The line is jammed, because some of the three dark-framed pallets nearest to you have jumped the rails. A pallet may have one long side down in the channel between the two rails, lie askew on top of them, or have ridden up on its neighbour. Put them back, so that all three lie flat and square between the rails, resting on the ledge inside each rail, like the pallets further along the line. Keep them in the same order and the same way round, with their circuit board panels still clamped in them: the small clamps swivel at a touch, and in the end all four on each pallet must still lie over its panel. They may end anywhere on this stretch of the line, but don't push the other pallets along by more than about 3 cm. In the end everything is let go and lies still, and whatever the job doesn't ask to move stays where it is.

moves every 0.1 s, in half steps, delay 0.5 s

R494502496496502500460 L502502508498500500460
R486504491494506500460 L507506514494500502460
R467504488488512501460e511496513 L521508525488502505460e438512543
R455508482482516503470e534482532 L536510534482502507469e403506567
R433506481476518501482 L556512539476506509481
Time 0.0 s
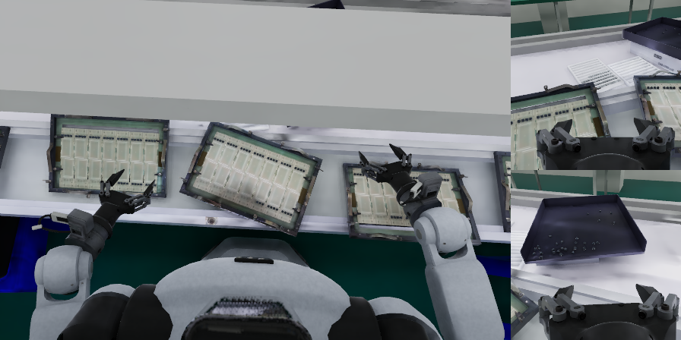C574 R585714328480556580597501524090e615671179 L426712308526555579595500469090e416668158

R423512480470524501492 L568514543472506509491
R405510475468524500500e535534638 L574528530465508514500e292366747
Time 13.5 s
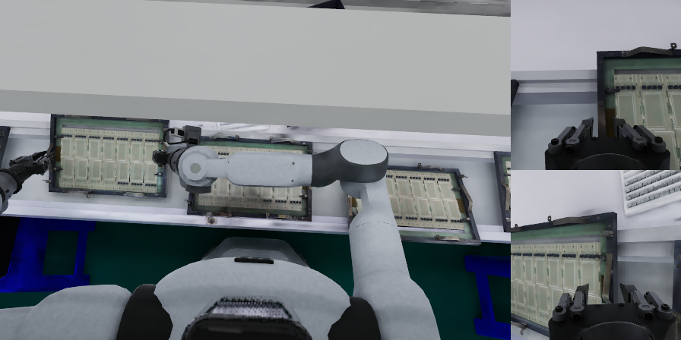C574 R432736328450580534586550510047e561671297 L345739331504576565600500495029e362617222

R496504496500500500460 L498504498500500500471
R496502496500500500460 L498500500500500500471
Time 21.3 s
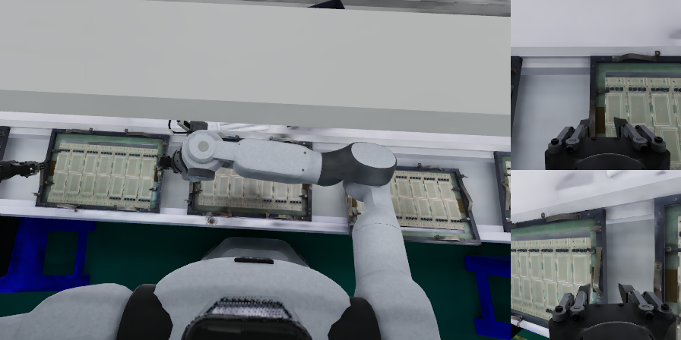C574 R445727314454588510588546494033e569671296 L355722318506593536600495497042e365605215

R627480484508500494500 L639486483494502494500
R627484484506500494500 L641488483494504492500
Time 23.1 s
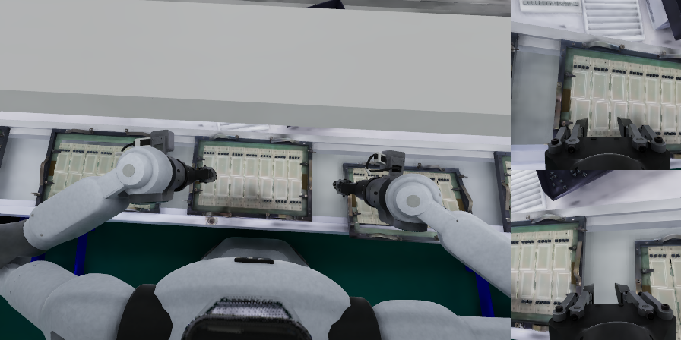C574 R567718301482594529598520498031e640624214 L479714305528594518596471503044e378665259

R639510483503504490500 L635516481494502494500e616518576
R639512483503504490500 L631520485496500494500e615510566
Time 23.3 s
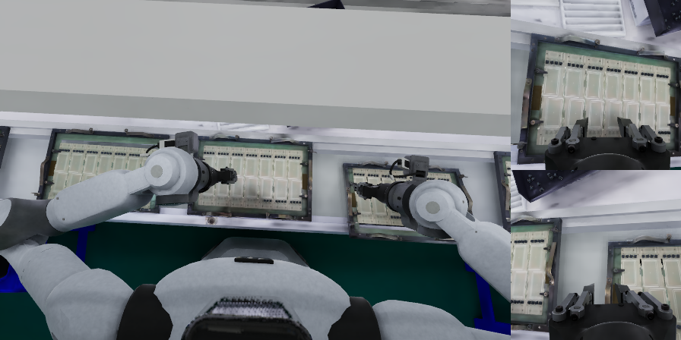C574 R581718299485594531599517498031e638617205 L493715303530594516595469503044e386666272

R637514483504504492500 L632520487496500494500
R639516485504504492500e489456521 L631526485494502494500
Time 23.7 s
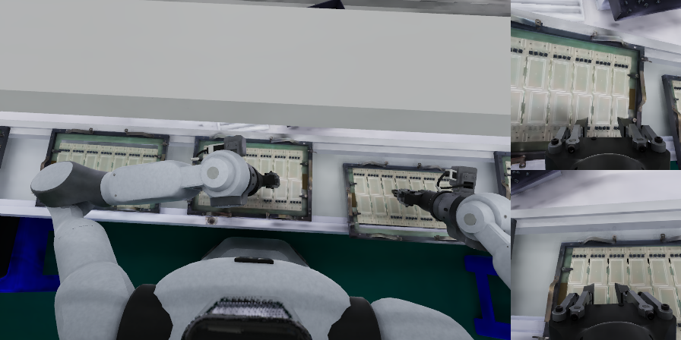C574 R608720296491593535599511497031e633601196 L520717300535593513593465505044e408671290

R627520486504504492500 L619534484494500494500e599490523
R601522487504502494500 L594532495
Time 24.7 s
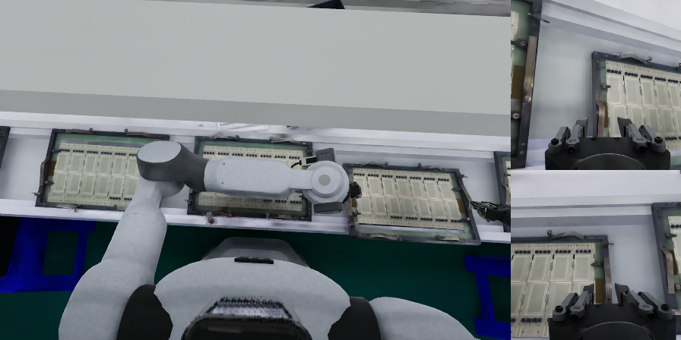C574 R660728290503591540600500494031e632595202 L571730294542590507590457508044e451674301

R496500502
R496500502
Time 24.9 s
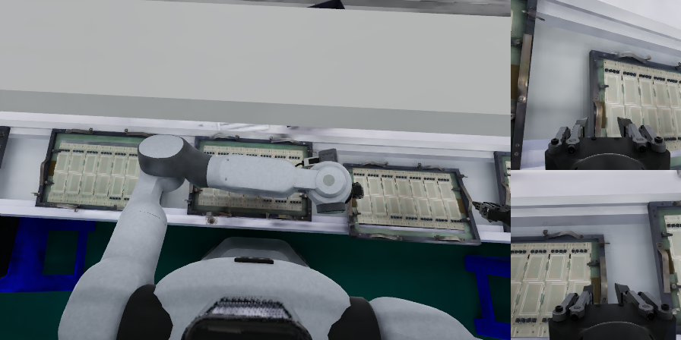C574 R661728290503591541600500494031e632595202 L571730295542590508590458507044e452672302

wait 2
R498508502 L502506498
R498514502 L504512498
R502530502 L506530496498498500500
R506542500 L508542494e506504498
R504546496 L506546494e506502498
R506542494 L506540500
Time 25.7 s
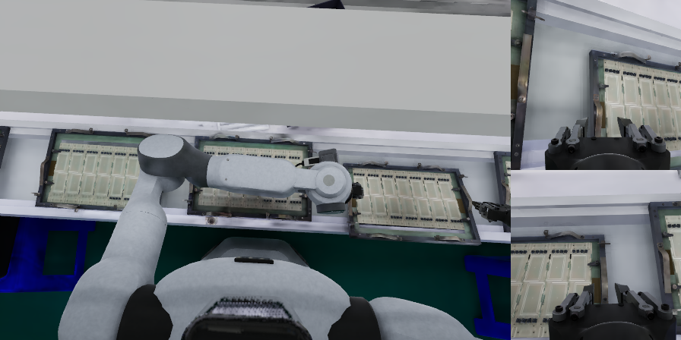C574 R660728291502591541600500494031e633596203 L572730295542590508590457507044e452672302

R506536496 L508534500
R504528496 L508528498
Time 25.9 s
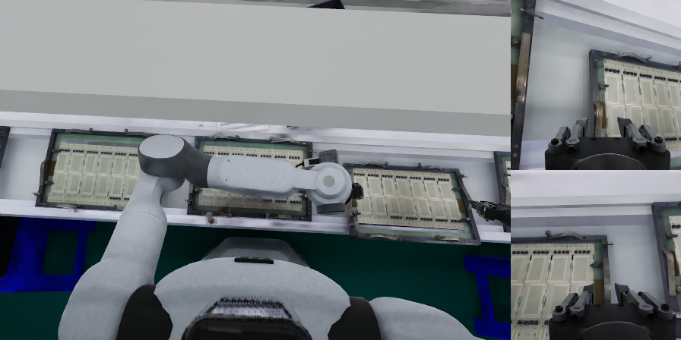C574 R660731292502591541600500494031e633598204 L572732295543590508590457507044e452672301

R504518496 L506518500
R506512496 L504512500
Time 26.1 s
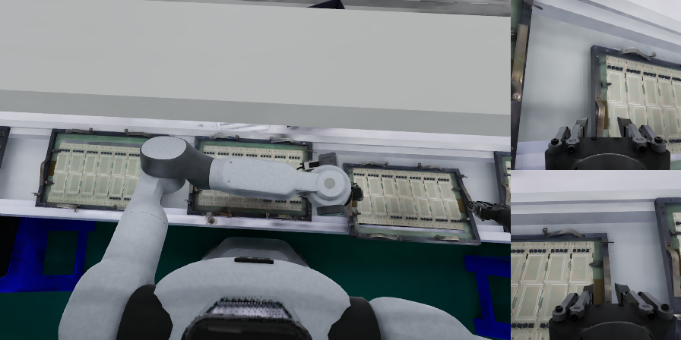C574 R660735292502591541600501495031e635600205 L573737294542590507590457508044e453673301

R506506496498500498470 L502506498500500500460
R504504496498500498470 L500504498500500500460
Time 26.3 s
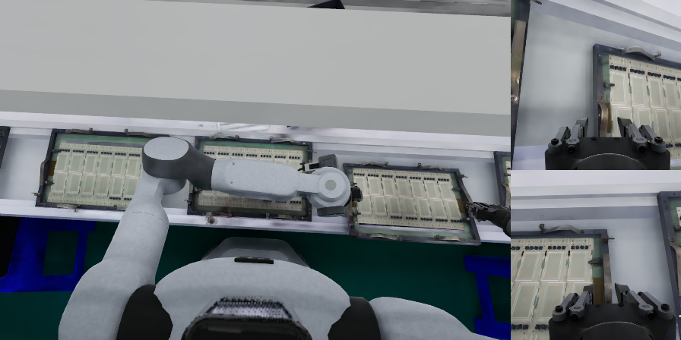C574 R660739292502591541600501494031e636602206 L574740294542590508590457508044e453674301

R502502498500500500482 L500502498500500500468
R498500498500500500490 L502500500500500500479
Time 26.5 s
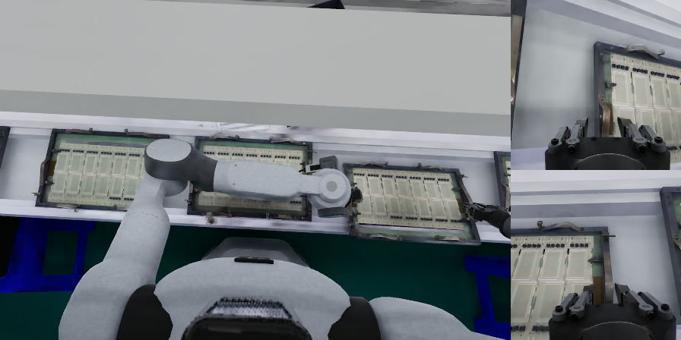C574 R660741292502591541600501494031e636604207 L574742294542590507590457508044e454674300

R498500498500500500490 L502500500500500500479
R498502498500500500490 L502500498500500500479
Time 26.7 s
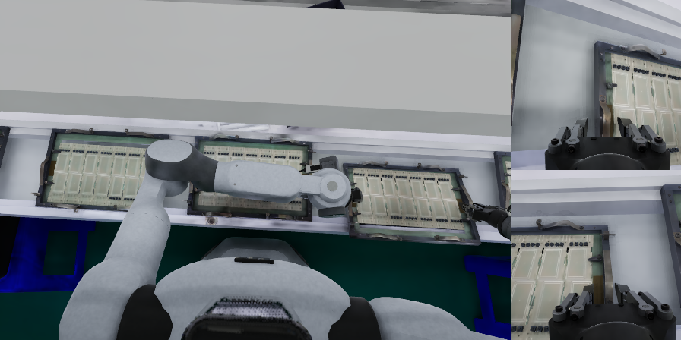C574 R660741291502591541600500495019e636604207 L575743294542590508590457508033e454674300

R498498498 L502496498
R498494498502500500490 L502494500504500500490
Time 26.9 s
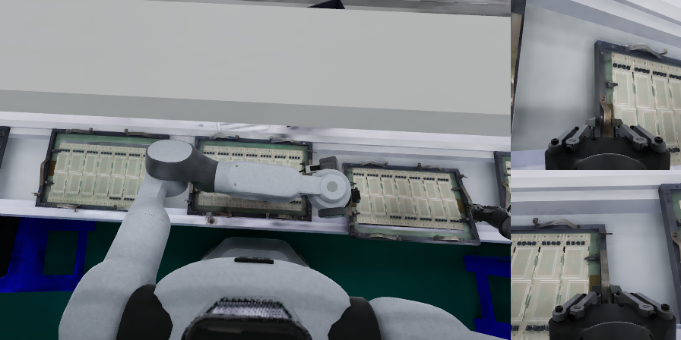C574 R661742291503591541600500494011e636604207 L574743294542591508590458508022e454674300

R498486498508500500490 L502486500508502500490
R500480500512500499490 L504478498512502497490
R502474502514500499490 L506470500514502497490
R504470504516500499490 L508466504518502497490
R507472512518500499490 L509466512518502497490
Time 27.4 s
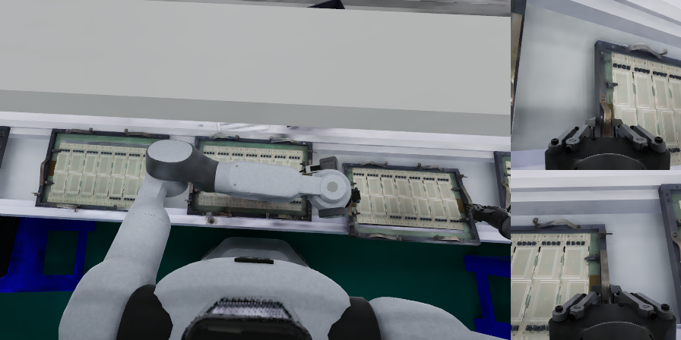C574 R661741291503591541600500494012e636604207 L574743294541591509590458508022e454674300

R505476516518500499490 L509468518518502497490
R505482522512500497490 L509474524512500495490
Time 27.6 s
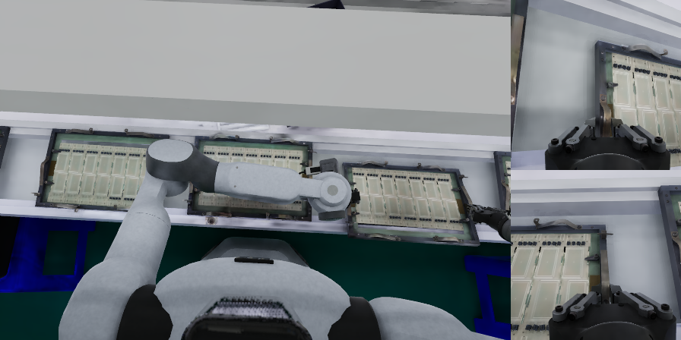C574 R660740291503589545600500495012e636602206 L574742294541590512591458506022e454674300

R507486524506502498490 L511480523508500496490
R507490522 L511484521e500484510
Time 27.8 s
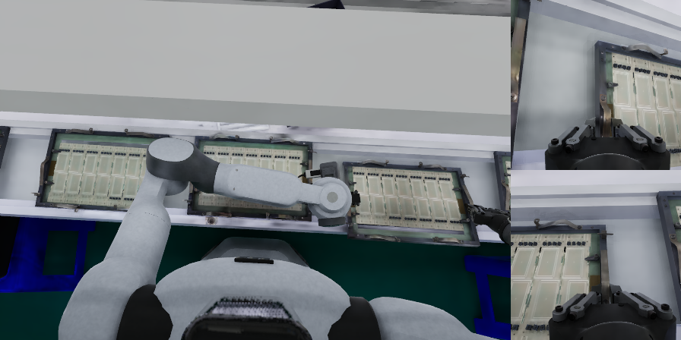C574 R660738291503587550600500495011e635601205 L574740294541590517591458504021e455673301

R507492520 L509486520
R505494512 L509486514
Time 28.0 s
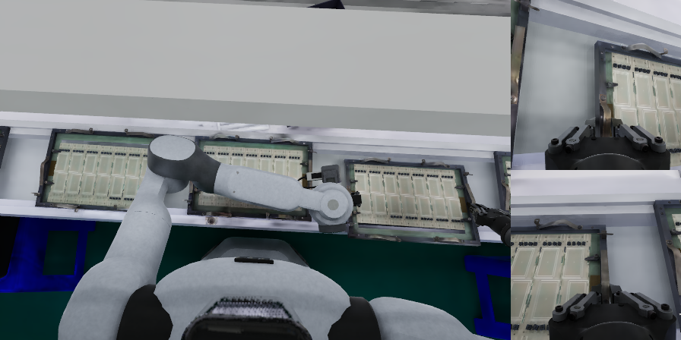C574 R660736293502584555600501495011e635600205 L574738296541588522591458501021e456671302

R504492508 L508486510
R506492508 L510486507
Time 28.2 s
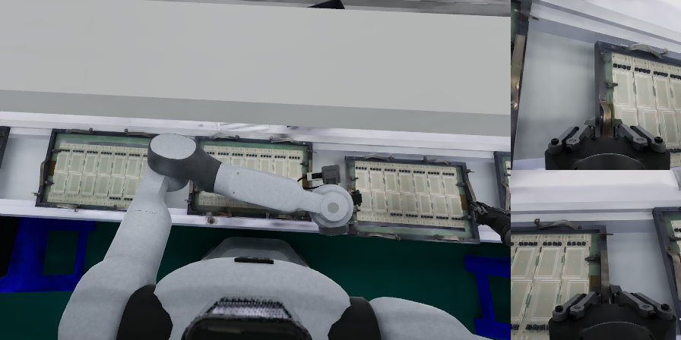C574 R660735294503583556600500495011e635600205 L574737297541588523590457500021e456670303

R506494508 L510486507
R506494508 L510486507
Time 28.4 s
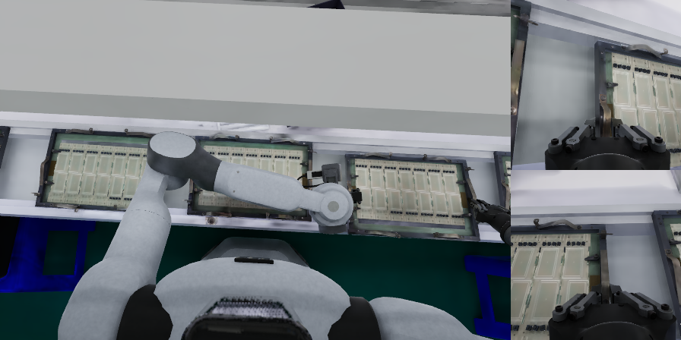C574 R660735295503583556600500494011e635600205 L574737298541588524590457500021e456669303

R504494506 L508488508
R504496504 L508488506
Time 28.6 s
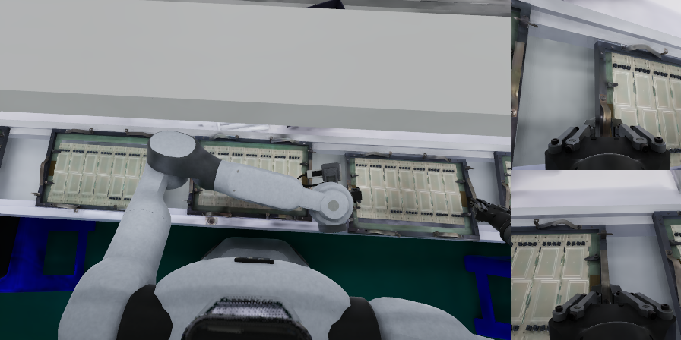C574 R660735295503582556600500494011e635601205 L574737299541588524590457500021e456669303

R502498502 L508490504
L506492502
L504496500
L504496500
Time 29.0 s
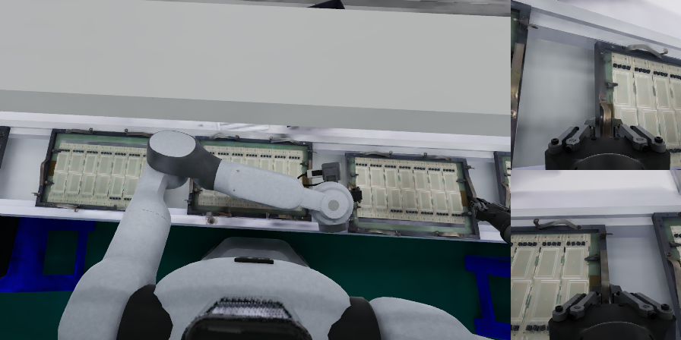C574 R661735296503582557600500494011e635601205 L574737299542588525590457500021e456669303

L504496500
hold
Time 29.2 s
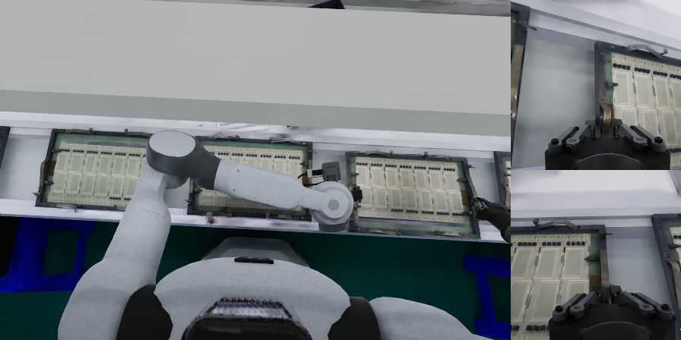C574 R661734296504582557600500494012e635601205 L574736300542587525590457500022e456669303

R500500504 L502496504
R500498508502498502490 L502496508
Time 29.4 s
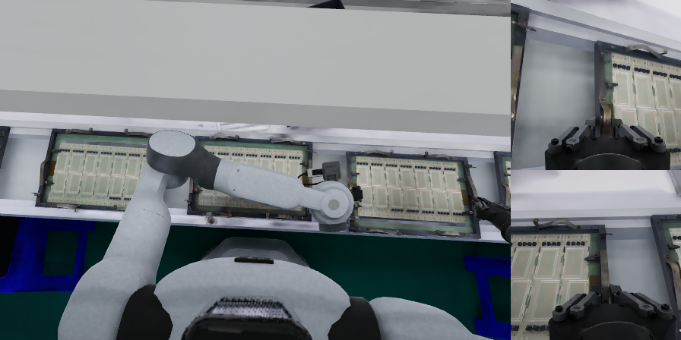C574 R661734296504582557600500494012e635601205 L574736300542587525590456500022e456668303

R499500516 L501498516
R497504522 L499504522
R495510524 L497512524
R495512522 L497516522
R493512518 L495514518
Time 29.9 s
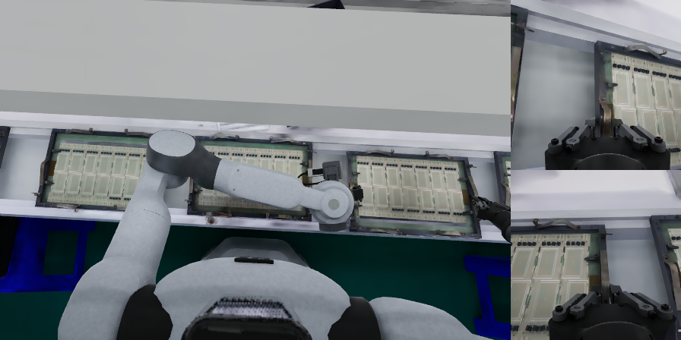C574 R662734297504582558600500494012e635601205 L575735300543587525590456499022e456668304

R495508516 L497512514
R495506514 L497510512
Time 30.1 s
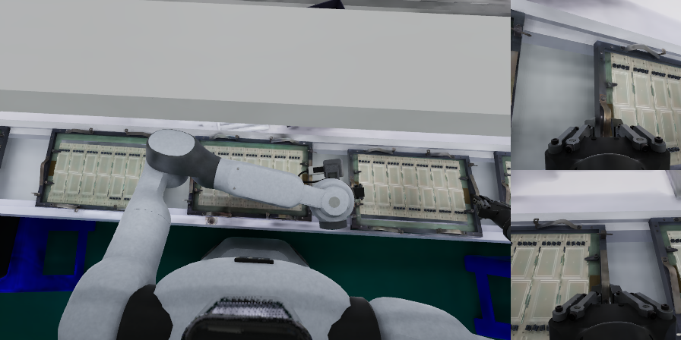C574 R662734299503582558600500494012e635602205 L575735302543587525590456499022e456668304

R495504512 L497508510500500502490
R492506506504500500490 L496510504504500502490
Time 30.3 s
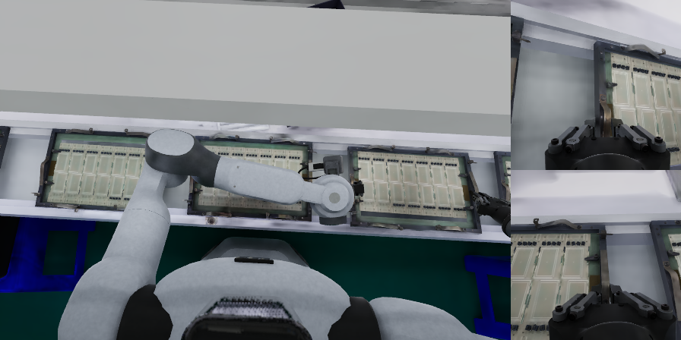C574 R662735301503581558600500494012e636604206 L576736304543587525590456499022e455668304

R492510502508500500490 L494512502508500502490
R492512500508498502490 L494514500508498502490
